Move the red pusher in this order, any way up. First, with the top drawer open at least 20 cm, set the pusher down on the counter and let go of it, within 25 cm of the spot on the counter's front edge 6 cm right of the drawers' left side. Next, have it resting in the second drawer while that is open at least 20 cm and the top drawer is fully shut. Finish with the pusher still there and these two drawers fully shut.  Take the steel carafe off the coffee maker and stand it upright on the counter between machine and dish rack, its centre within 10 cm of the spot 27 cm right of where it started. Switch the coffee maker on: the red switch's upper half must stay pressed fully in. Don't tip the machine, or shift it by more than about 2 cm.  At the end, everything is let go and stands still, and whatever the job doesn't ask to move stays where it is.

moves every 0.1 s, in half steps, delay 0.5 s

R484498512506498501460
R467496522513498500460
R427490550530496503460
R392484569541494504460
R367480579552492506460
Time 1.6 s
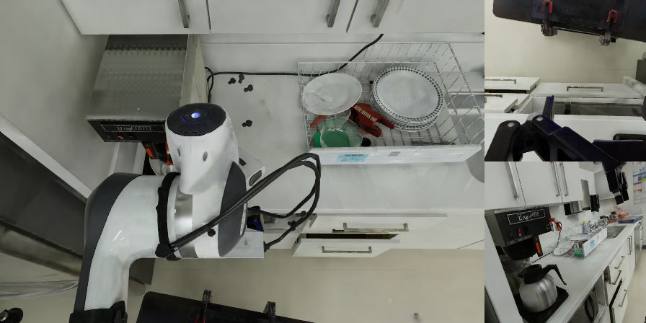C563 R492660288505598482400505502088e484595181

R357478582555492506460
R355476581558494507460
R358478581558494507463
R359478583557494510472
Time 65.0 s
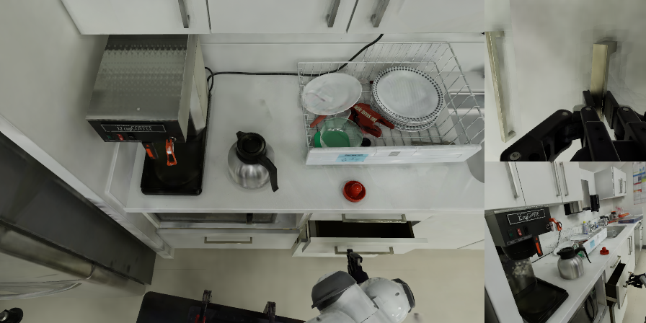C563 R607825307500552586501414552017e560682247

R498500364
R499500396
R499500421
R500500450
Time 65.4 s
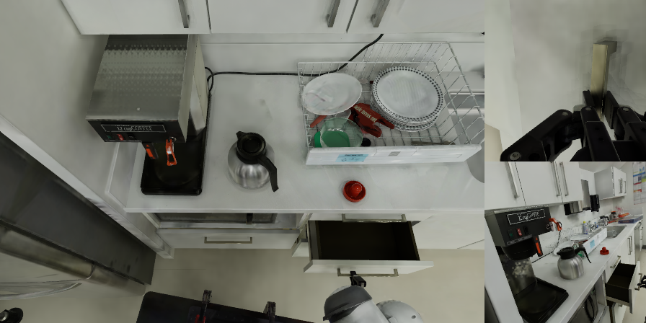C563 R606825286500552586501414552017e564680239

R500500467
R500500477
R500500477
R500500477
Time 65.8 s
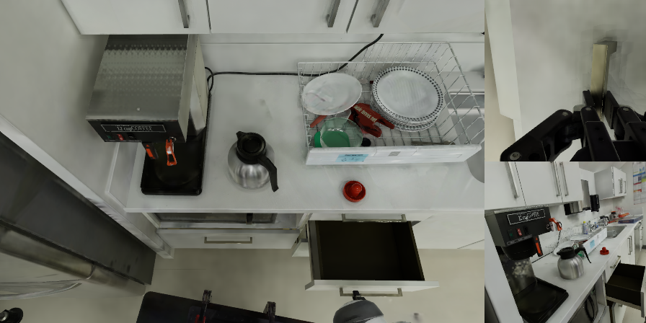C563 R606825271500552585501415552017e566679233

R500500477
R502500479
R501500484
R501500492
hold
R500500507
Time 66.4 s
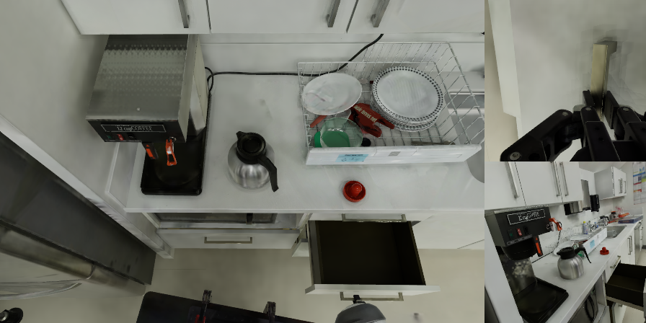C563 R606825269501552585501415552017e566679231

R502500509
R502500509
R502500509
R502500509
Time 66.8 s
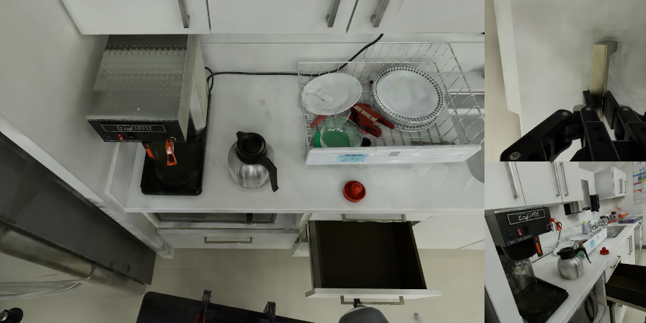C563 R606825266501553585501415553017e567678230

R502500509
R502500509
R502500509
R500496500502500499521
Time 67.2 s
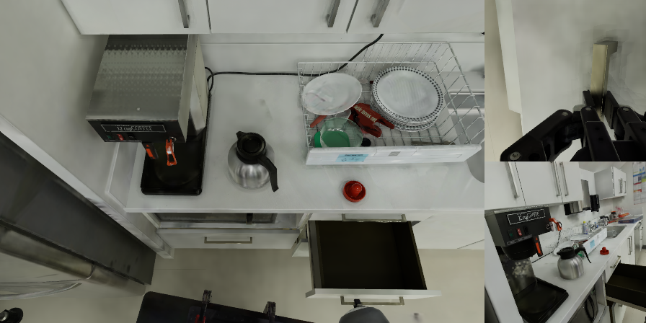C563 R606825266501554584501416554017e567678230

R501492492502500499521
R499482468502500499521
R497468452506500501513
R489458438506498501500
R482450433508498501500
R482414459504498502500
R479380486500496503500
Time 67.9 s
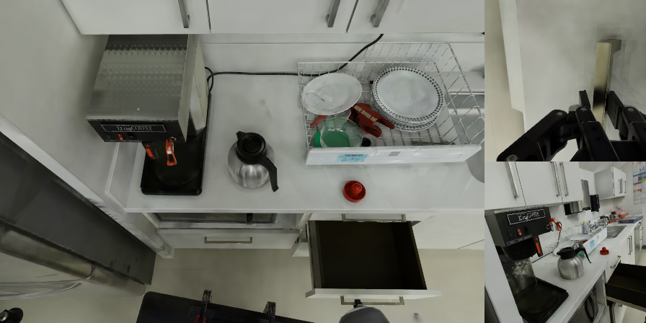C563 R607826264502556583501417556033e567677229

R477342520492496503500
R474316539485496504500
R467312562476496505500
R457314580472496506500
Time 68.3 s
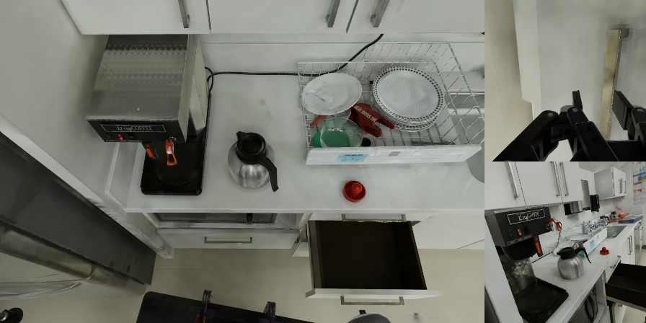C563 R608823252503558581501419558038e567672227

R448324601469498508500
R442336616467498510500
R441346624466500508500
R441354629466500508500
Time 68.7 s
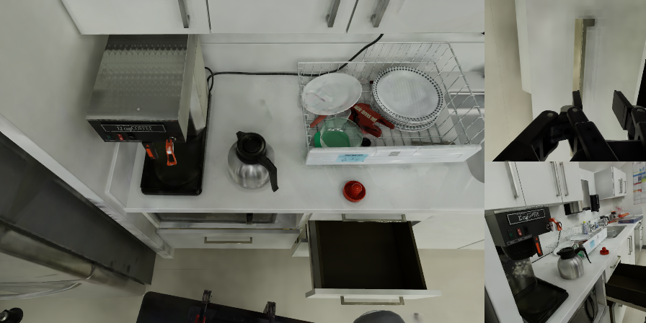C563 R611804252504565576499424565038e564654231

R443360628468500507500
R446364625468502507500
R449368623468502507500
R453372620466502508500
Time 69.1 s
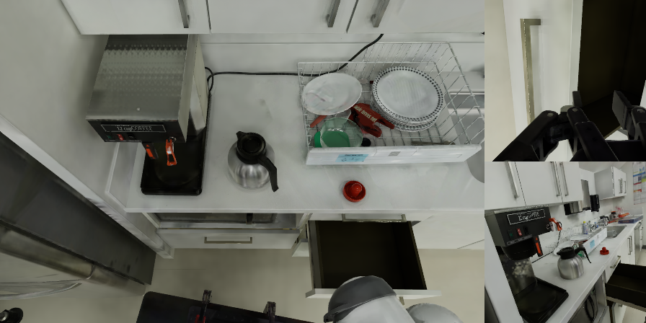C563 R609781267503579562499438579038e550629242

R451378619467502510500
R450382617466504511500
R452396616466504511500
R456406618463504510500
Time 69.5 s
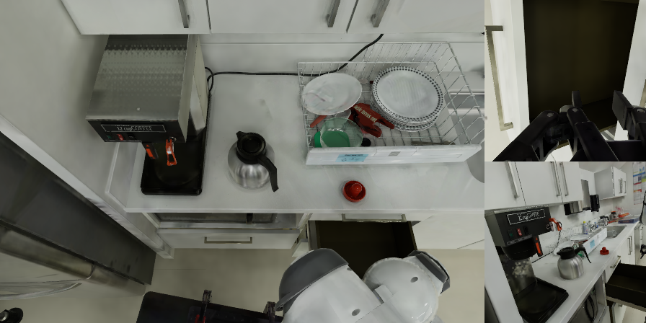C563 R605761287504590544499456590038e532614249

R458430621465504514500
R464448622465504514500
R472476626465504514500
R480498630464504512500
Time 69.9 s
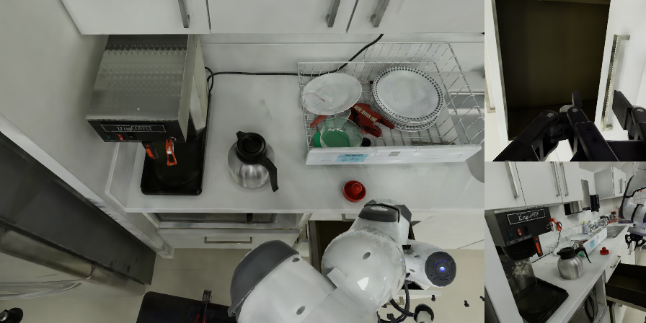C563 R602741306505596528498472596038e518607252

R487516620464504509500
R491526609466502508500
R493530578470502507500
R491530552473502508500
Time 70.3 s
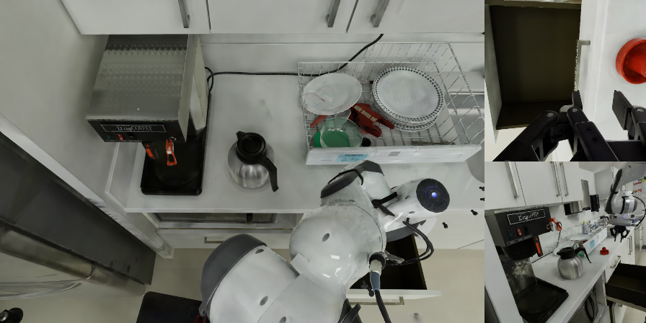C563 R597727327504598518499482598038e511607256

R491528522479502508500
R488524501482502509500
R489520488484502509500
R488518481484502509500
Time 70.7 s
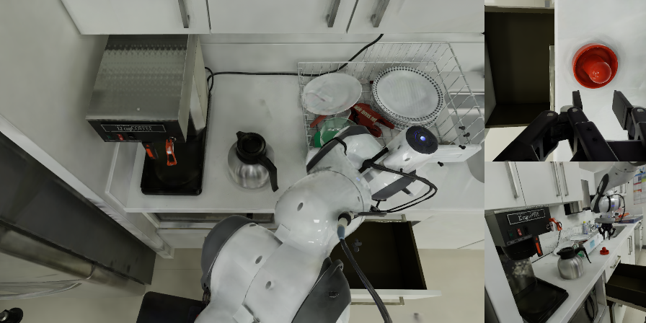C563 R596725346503600509500491600038e510615266

R486518478484502509500
R484518479486502511500
R484518482487502510500
R484516485489502508500
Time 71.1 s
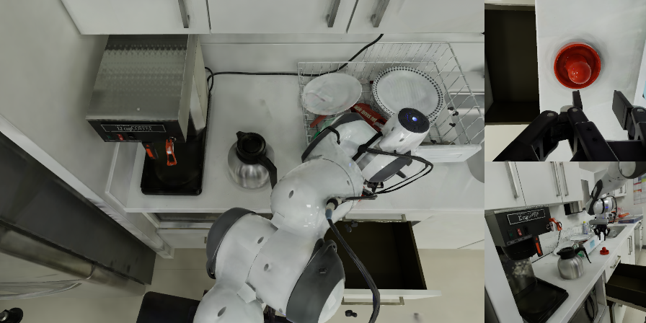C563 R597726352504600506500494600038e511620271

R486512488492502506500
R490506493495500504500
R494500495
R496498498
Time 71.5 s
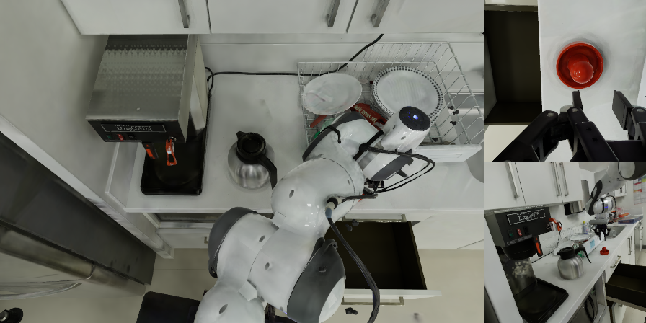C563 R597727350502600503501497600038e512621272

R498496497
R497498500
R497498500
R497498500
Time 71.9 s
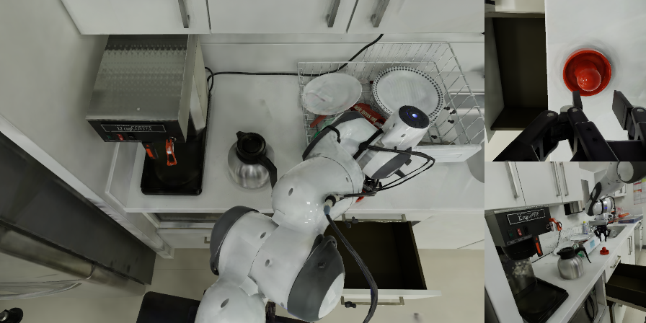C563 R595729349500600500501500600038e512623273

R497498500
R497498500
R497498500
R497498500
R497498500
R497514500500500500520
R497528502500500500520
R499560506500500500517
R502590509500500500508
R506600511
R511598512
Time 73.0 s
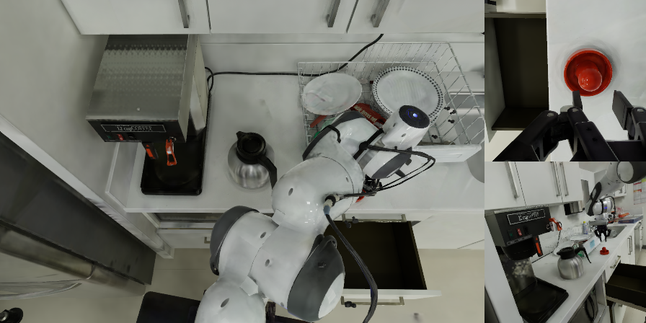C563 R595729349500600499501501600040e512623273

R511582512
R512564513507502500500
R512546516508500501500
R510534517508500501500
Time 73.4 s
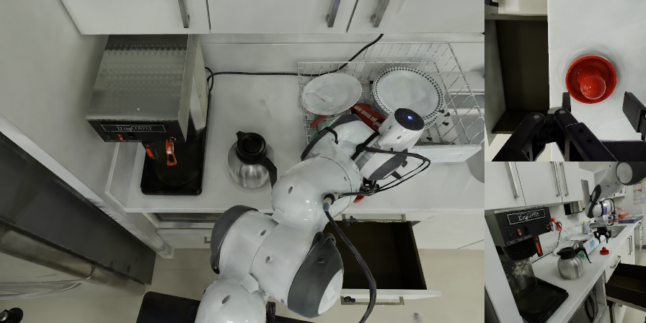C563 R594736349500600497501503600057e512625275

R510524517508500501500
R510518517507500500500
R510514517507500500500
R510514517507500500500
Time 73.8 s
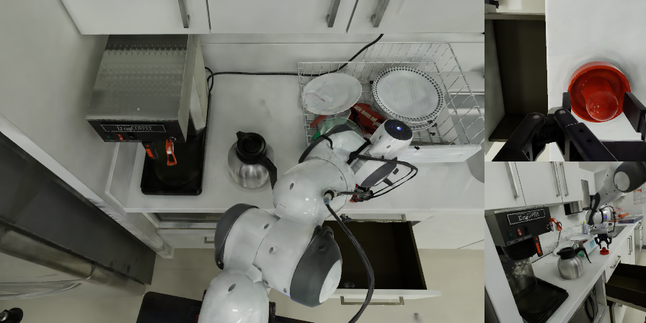C563 R594746348500600496501504600057e513630277

R509514516507500500500
R509514516506500501500
R508514511
R509512508
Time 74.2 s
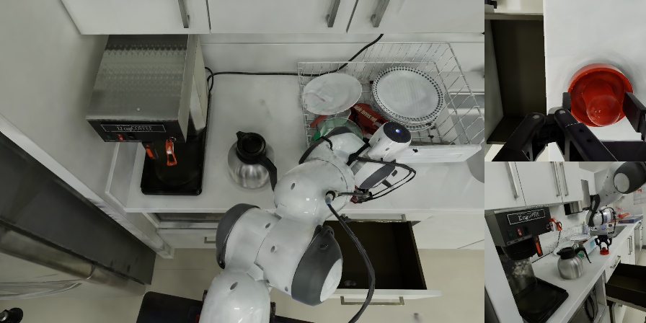C563 R594747348500600497501503600057e514631277

R506506505
R502502503
hold
R498496501
hold
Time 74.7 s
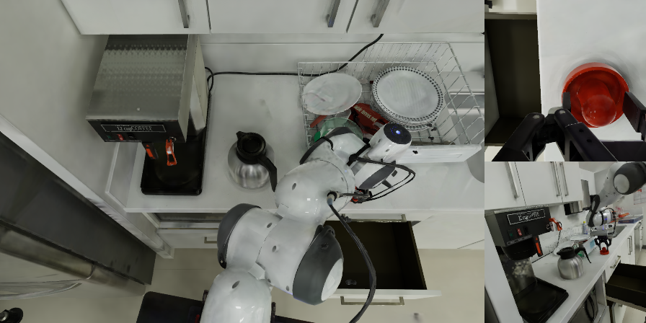C563 R595749350500600499501501600057e515632278

hold
R498500497
R498500497
R498500497
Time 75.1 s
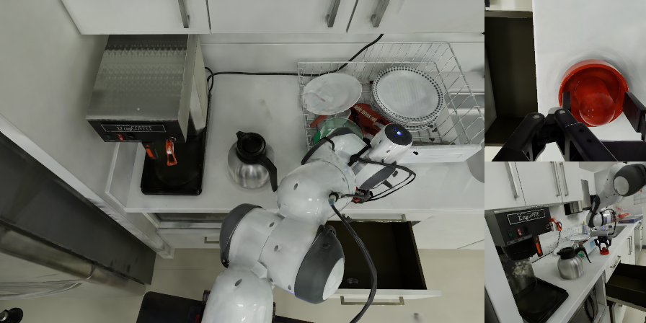C563 R596749350500600499501501600057e515633278

R498500497
R498500497
R498500497500500500460
R498498497500500500460
R498498497500500500460
R498498497500500500460
R498498497500500500464
R498498497500500500467
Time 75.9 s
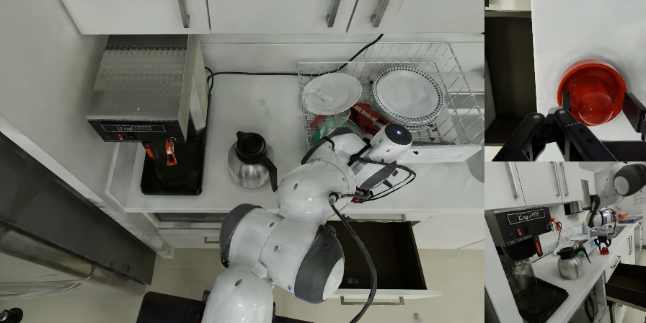C563 R596749351500600500501500600055e515633278

R498486497500500500467
R498474497500500500467
R499450486
R499426476
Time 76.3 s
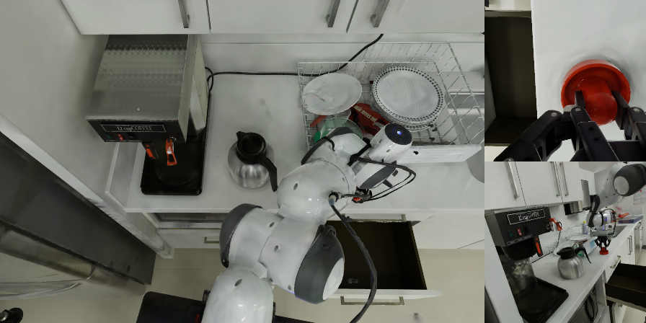C563 R596749351500600500501500600033e515633278

R502432429
R502446386
R503466350
R504480332
R503490333
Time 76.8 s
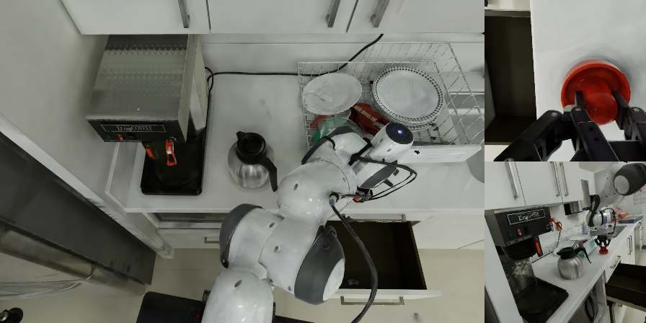C563 R597746351500600501502499600032e515630276

R499494338
R497512360
R498528377
R497558410
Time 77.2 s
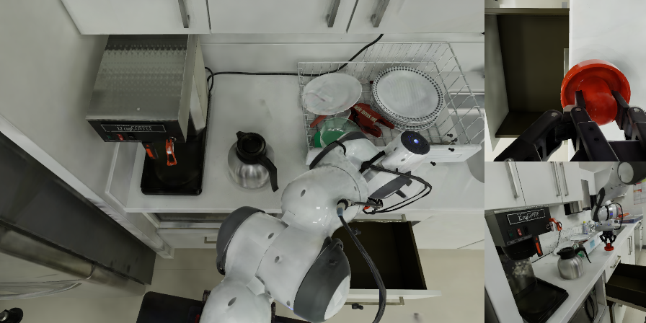C563 R600741334500600500502500600032e514622271

R499582436
R499612468
R503636488
R509654498
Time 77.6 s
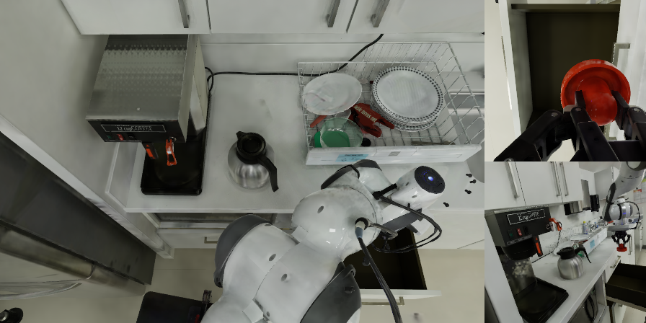C563 R601743312499600499502501600032e515615264

R515666504
R522668509
R525670514
R528670514
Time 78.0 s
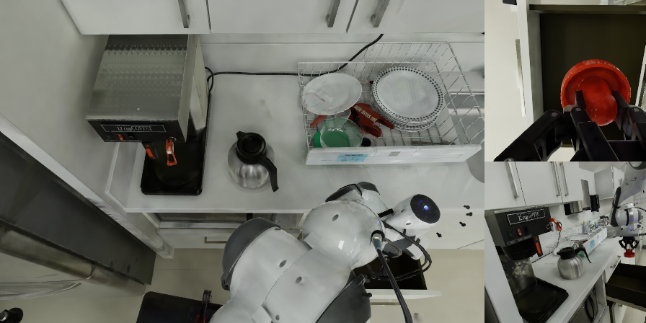C563 R599757303498600500501500600032e519617264

R529670516
R529670516
R528672517
R529674518
